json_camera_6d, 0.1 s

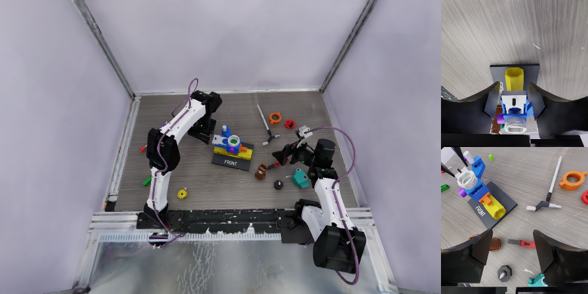R 266 13 907, -59 -46 66, 81 -39 45, 77. L -59 -47 983, -17 43 89, 28 -84 47, 57. Camera 956, -3 -49 -87
{"right": {"position": [0.266, 0.013, 0.907], "rotation": [-0.051, -0.796, -0.603, 0.806, -0.389, 0.445], "gripper": 0.077}, "left": {"position": [-0.059, -0.047, 0.983], "rotation": [-0.945, -0.326, -0.020, 0.280, -0.840, 0.465], "gripper": 0.057}}

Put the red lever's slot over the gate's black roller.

{"right": {"position": [0.271, 0.023, 0.919], "rotation": [0.132, -0.930, -0.344, 0.899, -0.034, 0.437], "gripper": 0.067}, "left": {"position": [-0.072, -0.057, 0.948], "rotation": [-0.793, -0.599, -0.113, 0.526, -0.766, 0.369], "gripper": 0.052}}
